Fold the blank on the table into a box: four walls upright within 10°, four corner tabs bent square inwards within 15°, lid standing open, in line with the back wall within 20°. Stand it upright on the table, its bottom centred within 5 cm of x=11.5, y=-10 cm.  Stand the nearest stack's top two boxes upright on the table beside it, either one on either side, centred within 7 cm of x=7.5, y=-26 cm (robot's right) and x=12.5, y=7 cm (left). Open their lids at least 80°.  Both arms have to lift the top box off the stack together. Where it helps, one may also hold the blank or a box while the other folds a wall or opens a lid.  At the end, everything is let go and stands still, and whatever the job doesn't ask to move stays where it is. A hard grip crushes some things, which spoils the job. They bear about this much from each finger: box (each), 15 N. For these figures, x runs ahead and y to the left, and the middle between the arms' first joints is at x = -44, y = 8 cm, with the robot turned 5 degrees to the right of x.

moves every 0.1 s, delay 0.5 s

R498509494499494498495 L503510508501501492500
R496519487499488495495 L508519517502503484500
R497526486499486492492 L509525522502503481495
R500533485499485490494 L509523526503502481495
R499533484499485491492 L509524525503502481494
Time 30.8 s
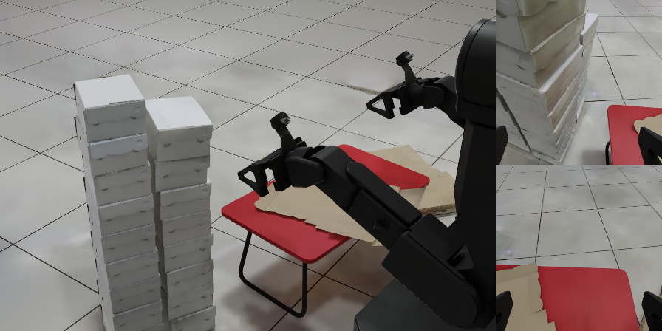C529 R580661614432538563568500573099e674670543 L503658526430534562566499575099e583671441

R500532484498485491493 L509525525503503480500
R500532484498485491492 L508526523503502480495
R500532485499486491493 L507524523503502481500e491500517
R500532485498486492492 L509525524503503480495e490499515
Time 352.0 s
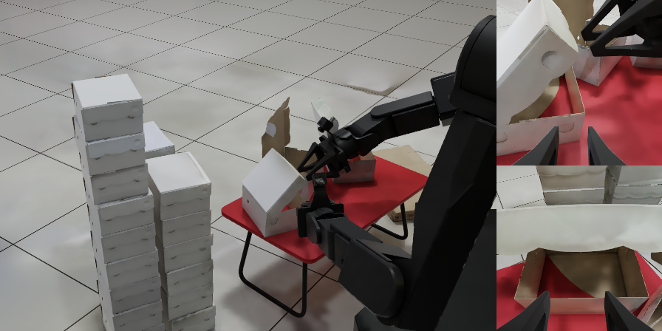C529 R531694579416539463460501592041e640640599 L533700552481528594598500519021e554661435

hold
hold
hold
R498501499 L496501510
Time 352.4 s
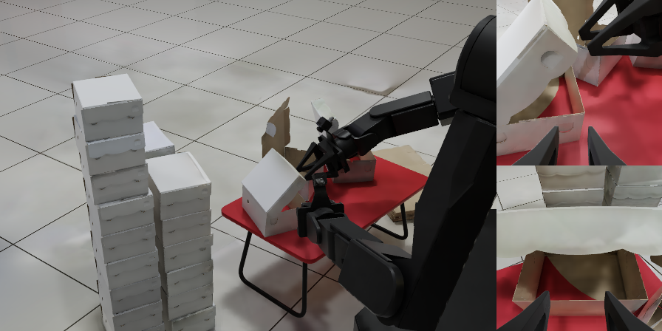C529 R530694579416539463460500592041e639640599 L533700552481528594598500519021e554661436

R496502498 L493502518
R496501498 L492504518500501500500
R495501499 L487501516
R495501500 L486504511
R495502499500500499500 L490505511
R496501498 L494506508
R496501499 L494507504
R496502499 L494509501
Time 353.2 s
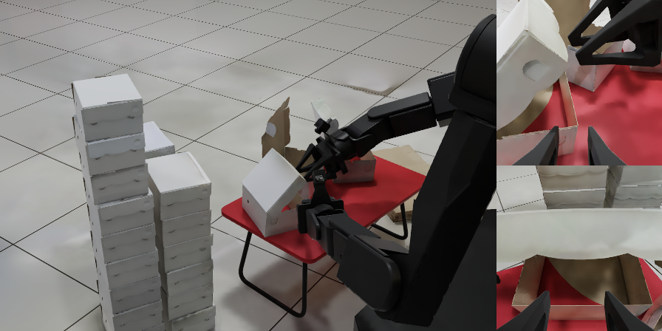C529 R529694578416539463460500592041e637640598 L533700557483527595598499518021e554662440

R495502499 L494510500
R495502498 L495508501
R496502499 L495507501
R498501499 L495504501
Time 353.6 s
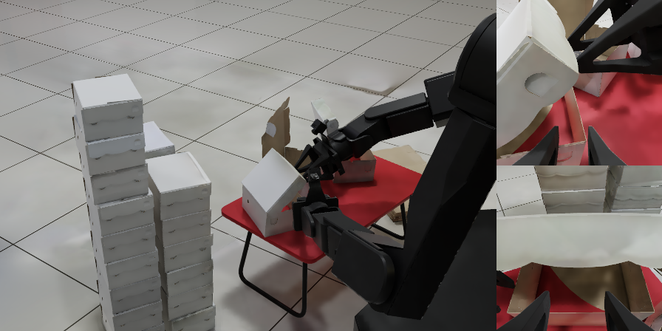C529 R527695577416540463460500592041e635640598 L531702561483527595598499518021e552662444

L494501501
L494500501
L494500501
L494500501
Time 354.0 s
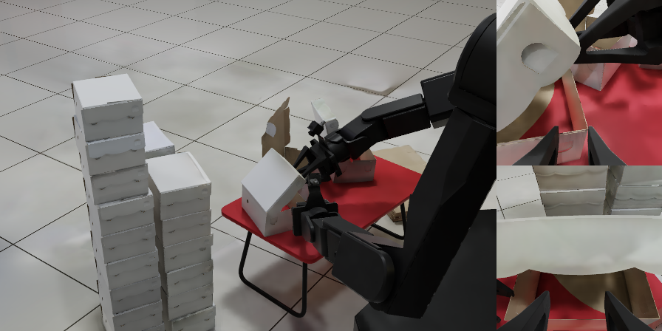C529 R525695577416540463460500592041e633640597 L531704560482528594598499519021e552662444

L495499501
L497500500
hold
hold
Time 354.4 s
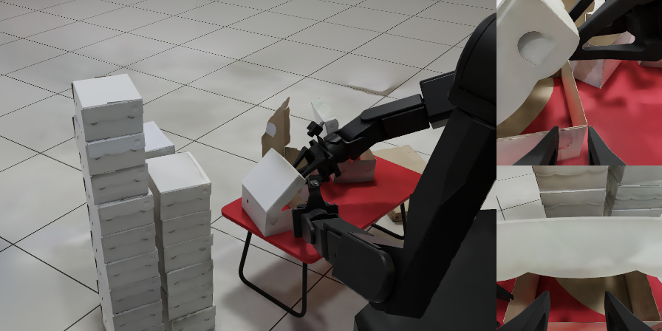C529 R525696577416540463460500592041e633640597 L531706560483528594598499518021e552662445

hold
hold
L501496494
L504493489
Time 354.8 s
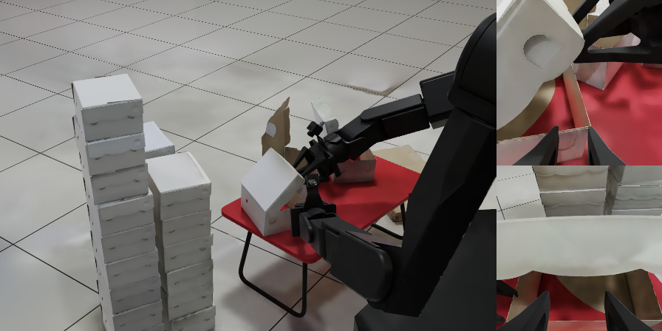C529 R525696577416540463460500592041e633640597 L530705561482528594598500519021e552662445

L503483491
L500478493
L493483502501499501496
L489489510
L491497508
L492501510
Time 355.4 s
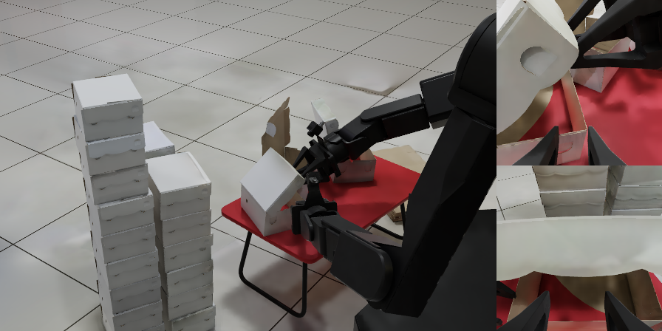C529 R525696577416540463460500592041e633640597 L531703561483528595598500518021e552662445

L497504510
L498506508
L498505504
L500507501
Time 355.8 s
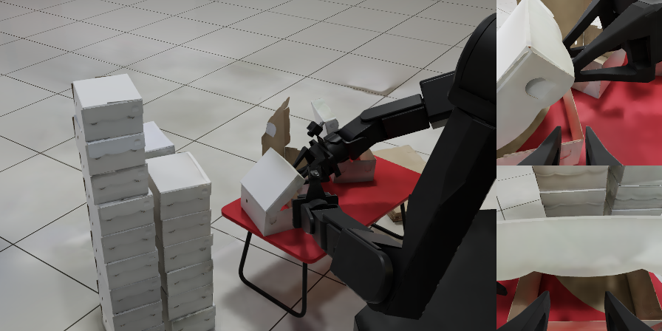C529 R525696577416540463460500592041e633640597 L530700561483528594598501518018e551661444

L501508500
L503511500
L503514498
L504515497
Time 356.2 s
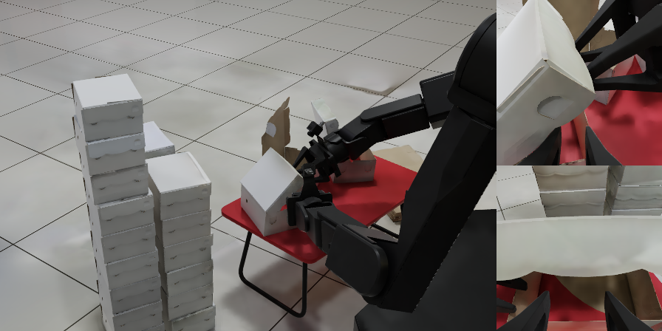C529 R525696577416540463460500592041e633640597 L528701564482528594598500519018e550661447

L504514496497500499500
L503512496497500499500
L503511496497500499500
L503511496497500499500
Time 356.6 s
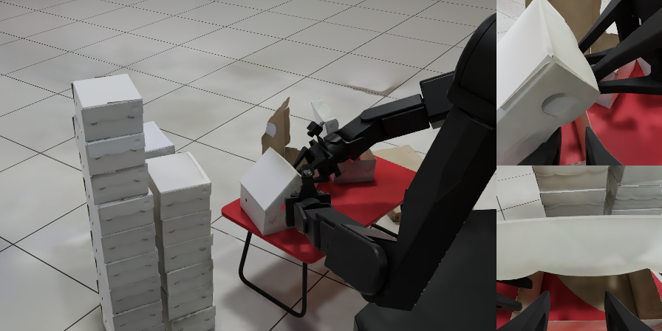C529 R525696577416540463460500592041e633640597 L527701565481525595598501519018e550661448

L503511496
L503511496
L503511496
L503511496
L503511496
L503511496
L503511496
L503511496
L503511496
L504510494499500499500
L505510491500500500500
L506510488500500500500
L507510486501500499500
R497496496501500499500 L508510485501500499500
R493492492 L507510485501500499500
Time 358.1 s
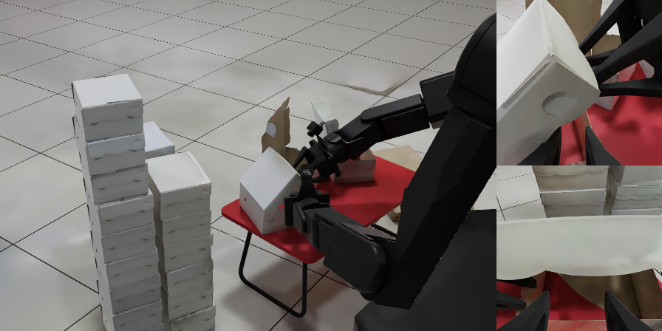C529 R525696577416540463460500592041e633640597 L526701566481524595598501519018e550661449

R490485490500500500500 L505510486
R489483490 L503510488
R489482491 L502510489
R490485494499499502500 L502510488
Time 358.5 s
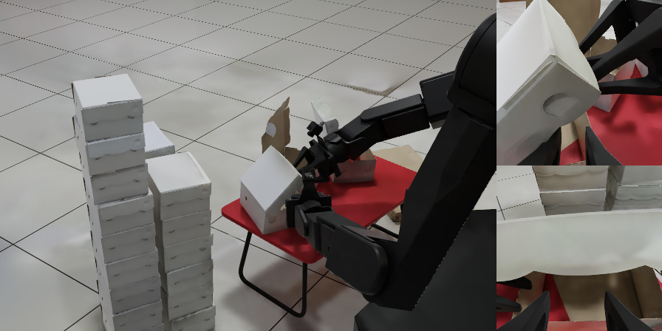C529 R525696577416541463460500592041e633640597 L528701565481520596598501519018e551662448

R490486494 L502509489
R490487494 L502509489
R490486493499500501500 L501509490
R490485492 L500509491
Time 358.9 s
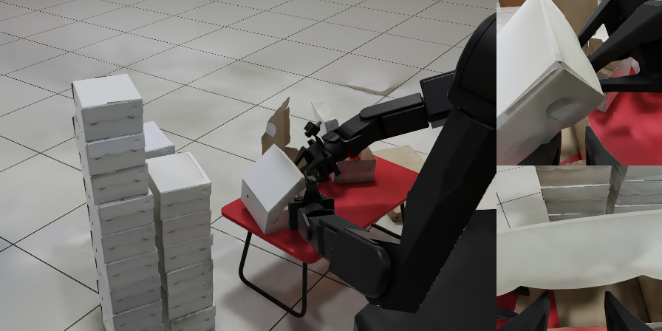C529 R524695575418544464460500592041e633640597 L529701564481518597598500519018e552662447

R489485493 L501509491
R491487494 L501509491
R493490495 L500509491
R494492496 L500509491
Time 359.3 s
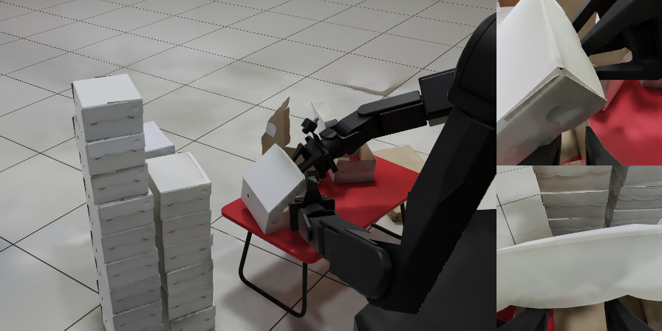C529 R523693574418545464460500591041e632639597 L529701563481518597598500519018e552662447

R494492496 L500509491
R494492496 L500509491
R496493497 L500509491
R498496498 L500509491
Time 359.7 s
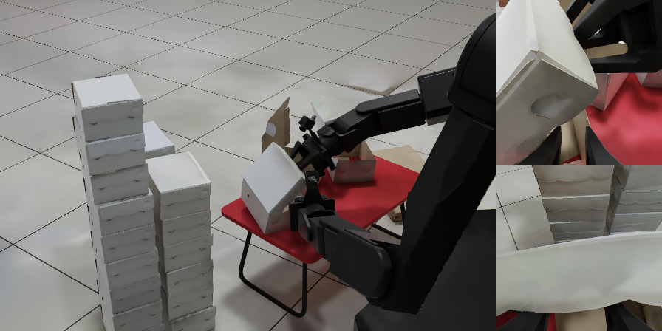C529 R521691573418545464460500591041e631639597 L529701563481518597598500519018e552662447

L500509491
L500509491
L500509491
L500509491
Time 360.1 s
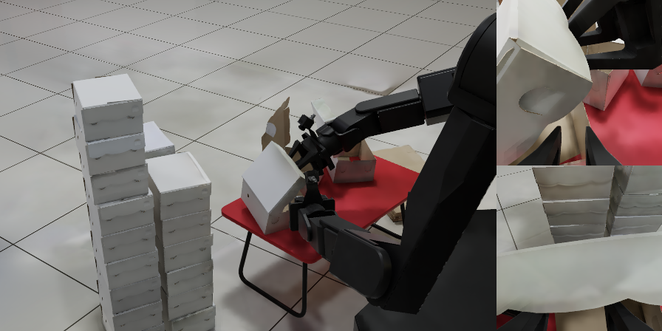C529 R520690573418544464460500591041e631639597 L529701563481518597598500519018e552662447

L500509491
L500509491
L499509493
L499509495
L498509497
L497510499
L496510500
L495510501
R493494496501500499500 L496510500
R487488492501500498500 L497511498
R480481489501499498500 L498511496
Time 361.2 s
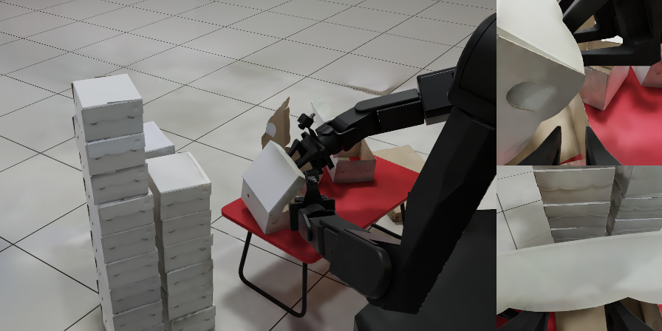C529 R520689573418544463459500591041e630639597 L529701563482518597598500519018e552662447

R478480490502499498500 L498511496497499500500
R486489495 L498511496497499500500
R489494497501500498500 L498511496
R491499498502500495500 L498511496
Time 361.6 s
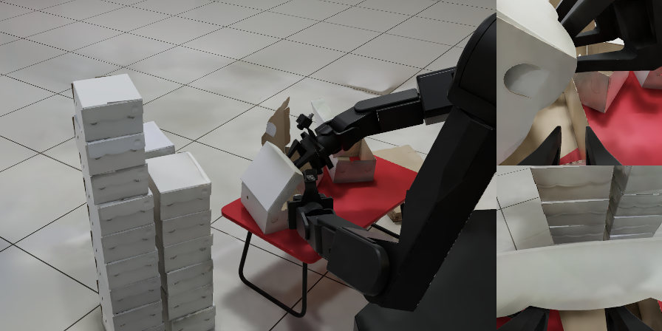C529 R519689572419546464460501592041e629639596 L529701565482518597598500518018e551662448

R487496497502500496500 L498511496
R491498500 L498511496
R495504502501501497500 L498511496
R497508504501501495500 L498511496
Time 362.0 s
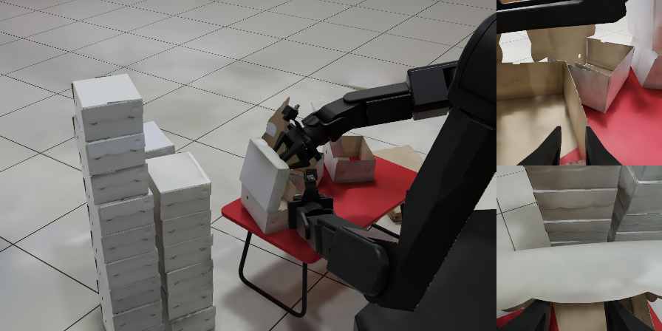C529 R512682568420548464459500591041e623636595 L529701565483518597598500518018e551662448

R494505502501501496500 L498511496
R493502500502501497500 L498511496
R495504499502500497500 L498511496
R495505500501500497500 L498511496
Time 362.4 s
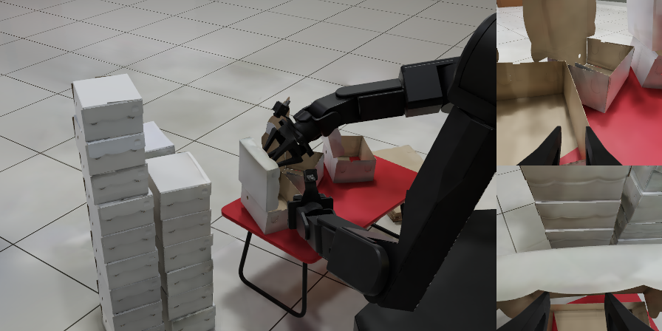C529 R508679566422551464458500591041e619635594 L529701565483518597598500518018e551662448

R497505502501500497500 L498511496
R500506503 L498511496
R502507503 L498511496
R503508503 L498511496
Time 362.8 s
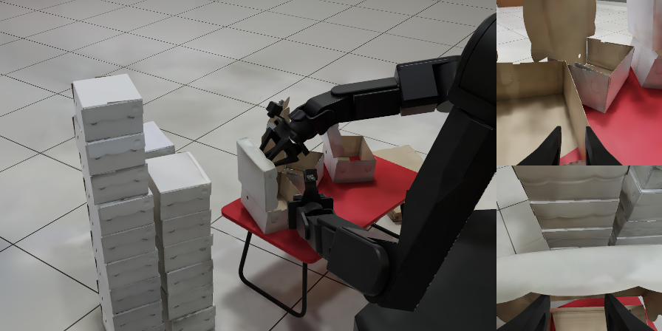C529 R505679566423554466459500591041e616634593 L529701565483518597598500518018e551662448

R503508503 L498511496
R503507503 L498511496
R502506502 L498511496
R501503502 L498510496
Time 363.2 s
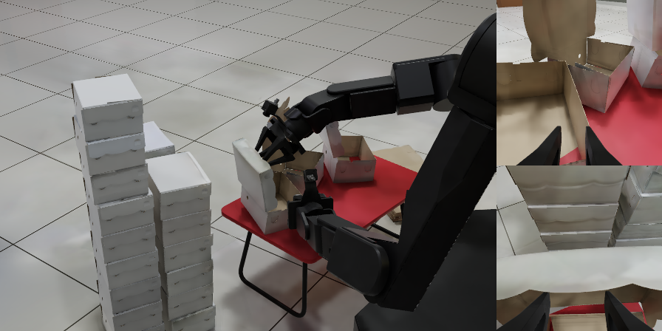C529 R503678565424555466459500591041e614633592 L529701565483518597598500518018e551662448

R501502501 L498511496
L498511496
L498511496
L498510496
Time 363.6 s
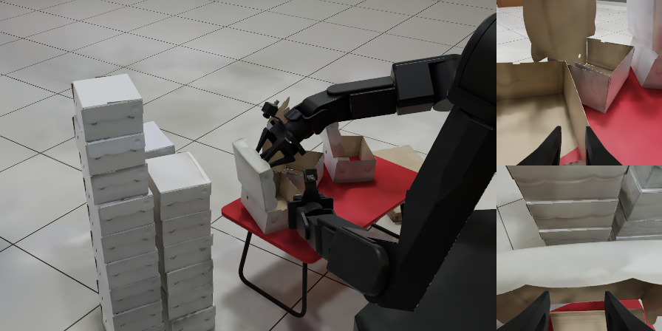C529 R503679566424556466459500591041e614633592 L529701565482518597598500518018e551662448

L498511496
L498511496
R508494504 L498511496
R516488507 L498511496
R523478509 L498510496
R527475513 L498511496
R527472510 L498506498
R526469506 L498503499
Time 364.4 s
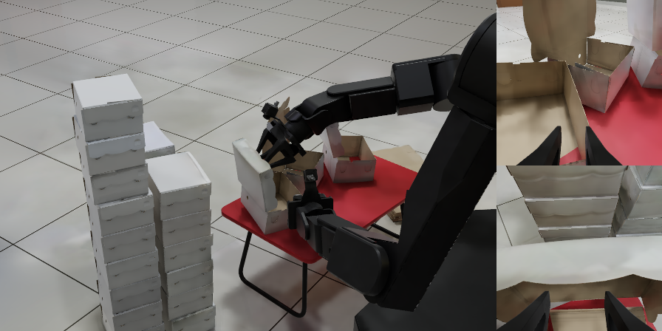C529 R504680566425557467459500591041e615633593 L529701565482518597598500518018e551662448

R519475504 L499501499
R523479505500504500500 L499497498
R530481506500508498500 L499493498
R531480503500506499500 L499490498
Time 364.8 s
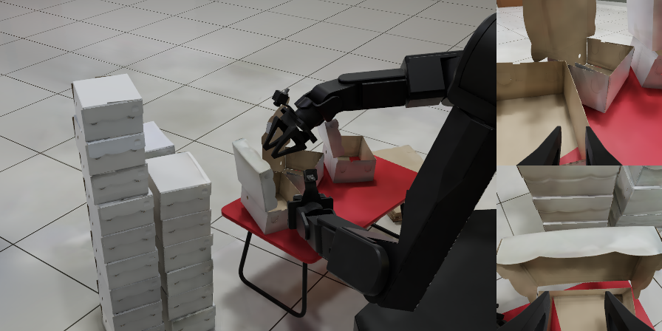C529 R510674569426558467459500591041e621632598 L529701565482518597598500518018e551662448

R533483503500508498500 L501484492
R534485504500512497500e533514497 L502480486
R529489499500508499500e527514496 L501480488
R528490499501509499500 L500477484504500501500
